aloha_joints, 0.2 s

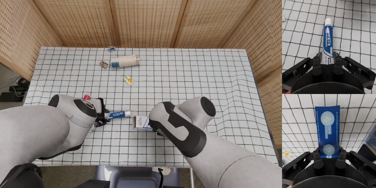R joints 4 2 13 -150 50 148 14, 399 -72 95, -4 42 -90, -100 -8 1, 50. L joints -12 16 7 -145 -70 153 92, 436 188 21, 10 -41 -91, -97 -23 0, 40. Camera 255 -5 857, 36 2 -93, 8 -100 1
[-0.206, 0.279, 0.127, -2.537, -1.215, 2.667, 1.606, 0.47, 0.076, 0.042, 0.232, -2.617, 0.871, 2.582, 0.247, 0.59]

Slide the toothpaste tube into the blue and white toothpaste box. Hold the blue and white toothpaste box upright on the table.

[-0.250, 0.126, 0.174, -2.605, -0.895, 2.635, 1.285, 0.00, 0.076, 0.042, 0.232, -2.617, 0.871, 2.582, 0.247, 0.12]
